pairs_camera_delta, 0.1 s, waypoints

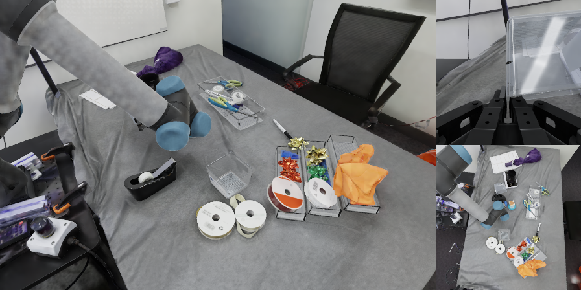R -284 -92 890, -82 -11 56, 54 -45 71, 3. Camera 599, -4 -73 -68

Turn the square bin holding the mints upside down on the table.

position x=-39 y=+3 z=+0 rotation rx=+0.3 ry=-1.1 rz=-1.0 grip=-3
